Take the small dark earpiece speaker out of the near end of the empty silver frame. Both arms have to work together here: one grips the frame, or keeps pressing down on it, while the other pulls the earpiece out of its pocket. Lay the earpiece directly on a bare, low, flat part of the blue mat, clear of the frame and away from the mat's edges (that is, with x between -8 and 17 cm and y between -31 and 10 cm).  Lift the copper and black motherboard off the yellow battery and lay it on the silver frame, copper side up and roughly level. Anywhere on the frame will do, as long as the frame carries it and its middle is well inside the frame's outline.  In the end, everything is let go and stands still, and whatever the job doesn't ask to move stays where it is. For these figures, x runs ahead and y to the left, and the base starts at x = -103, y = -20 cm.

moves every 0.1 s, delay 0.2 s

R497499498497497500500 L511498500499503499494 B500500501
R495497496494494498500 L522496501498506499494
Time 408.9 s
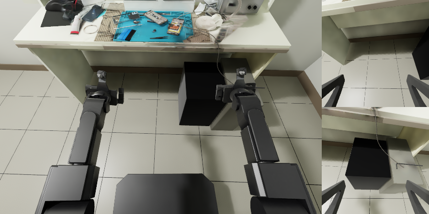C560 R574632353510552585599486497099e578611235 L439635351494553584599513499100e431611234

R492491497493492498486 L533491501498509498485
R493489496493491497486 L541486503499510496489
R496487500495492497494 L537484505500508497495
R494486500495492498491 L538483506500509497487
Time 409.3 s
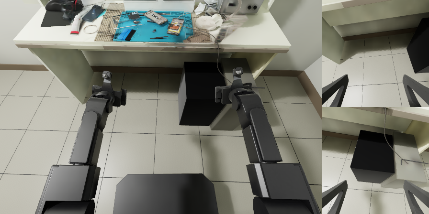C560 R570633350504561579599486507088e580610235 L446635350501558581599511490084e432611234

R493487499493491498490 L540484505499510497487
R493487498493490497494 L541484505499510497494
R494486499494490497490 L544483504500511496487
R493487498493490497490 L544484503499511496487
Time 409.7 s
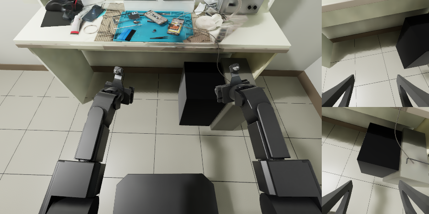C560 R566630348495570572597486521075e585608238 L459632351513562578597507478067e434611238

R493488498493491497495 L542484504499510496494
R493487498493491497490 L542483505499510496487
R493488497493490497490 L543485503499510496487
R494488498493490497495 L542487503499510497494
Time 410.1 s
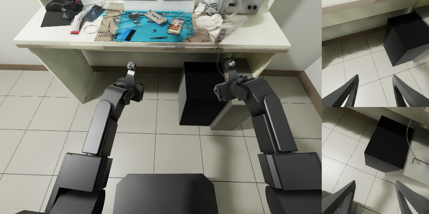C560 R561627346487578561593487535062e588606243 L474628351527564572593501464050e437611243

R494489498493491497490 L542489502497510497488
R494489498493491497490 L541489503497510497487
R494491497492491497494 L541491502497510497494
R496492498492491497489 L541493501497511497487
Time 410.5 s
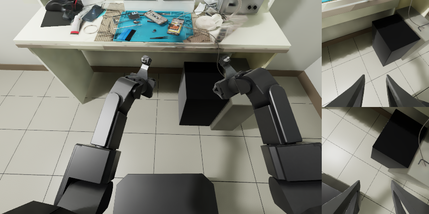C560 R557624344481585549586491549047e591603248 L489623351539564566588496452030e441610249

R497493499492491497489e521482521 L542493501497511497487e508493524
R499496498491491496495e525478522 L540493502496510497494e507492525
R504498497491491494491 L536494502497510498488
R501497499493493497491 L530494502497509498488
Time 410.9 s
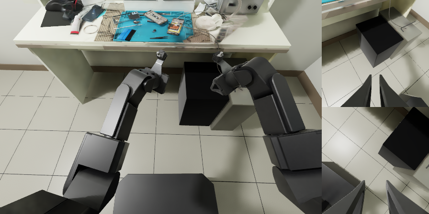C560 R551620342476590536578496562033e594599256 L505620351551565556579489440012e445608256

R499499499494494498500e517481517 L527495500497508499500
R501500499494496498500e521478516 L521496501498506499500
R511501501497498494500 L515498500498504499500e497494513
R505490500 L512491500e496494513
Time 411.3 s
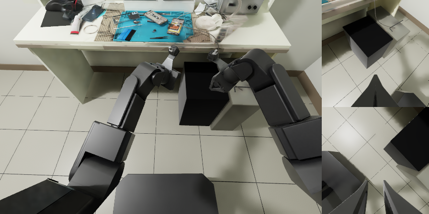C560 R549618340474594524571501571024e599593262 L515617352559565548572485432000e448606263

R498482496e516481511 L508483501
R497482499e516481510 L501486504
R507489502502498496500 L502489503503500499500
R504498501 L501495501
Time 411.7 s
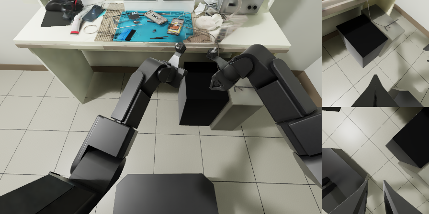C560 R548615339476595521571502570024e604588266 L519615351560567544570483431000e449604267

R502500500 L500496500
R502501499 L500496500
R502501499 L500497500
R502500499 L501498500
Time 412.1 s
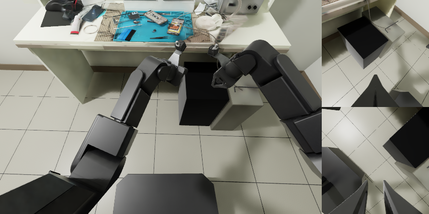C560 R549613340477595522570500571024e606585267 L519613351560566545570483431000e449604267

R502501500
R502500500
R502500500
R502500500
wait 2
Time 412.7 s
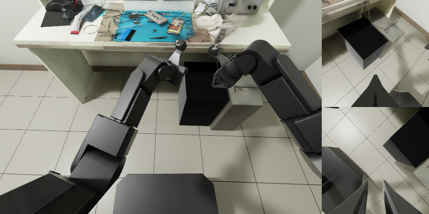C560 R549613340478595522570500571024e606585267 L520612351560566545570483431000e449604267

B505502500
B509503500
B514505500
B517507500
B519508500
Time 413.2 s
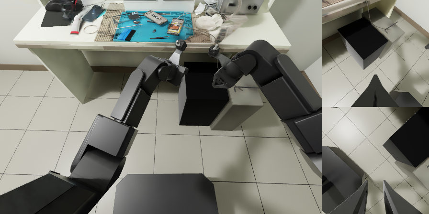C560 R549613340478595522570500571024e606585267 L520612352560566545570483431000e448604268

B519508500
B519508500
B519508500
B519508500
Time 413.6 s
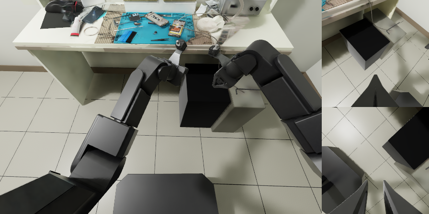C560 R551611340478595522570500571024e608583267 L521610351560566545570483431000e451602267

B519509500
B519509500
B519509500
B519508500
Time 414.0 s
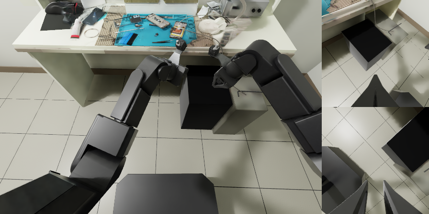C560 R554607339478595522570500572024e611580267 L524607350560566546571483431000e454598266

B519508500
B519508500
B519508500
B520508500
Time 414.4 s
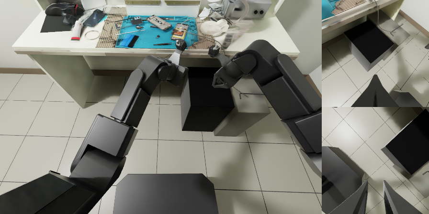C560 R553611337478595522570500571024e610583264 L524611348560566545570483431000e453602264

B520508500
B520509500
B519509500
B519509500
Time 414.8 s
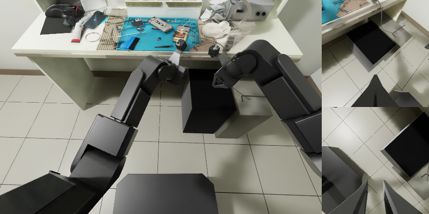C560 R554609339478595522570500571024e611581267 L524609351560566545570483431000e453600267

B519508500
B519508500
B519508500
B519508500
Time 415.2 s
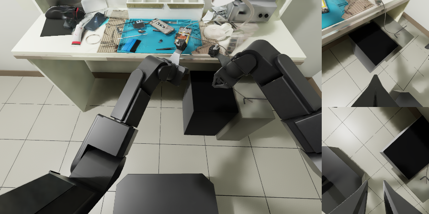C560 R555608339478595522571500571024e612580266 L526607351560566545570483430000e454598267

B519508500
B519508500
B519508500
B519509500
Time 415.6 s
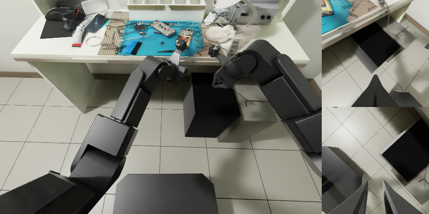C560 R552609337478595522571500571024e609581264 L523608349560566545570483430000e451600265

B519509500
B519509500
B519508500
B520508500
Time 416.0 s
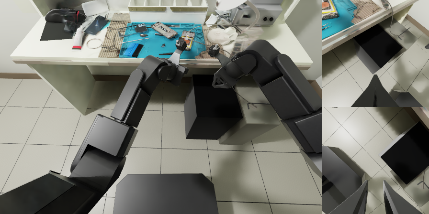C561 R554610337478595522570500571024e611582264 L524609349560566545570483431000e453601264

B520508500
B520508500
B519508500
B519508500
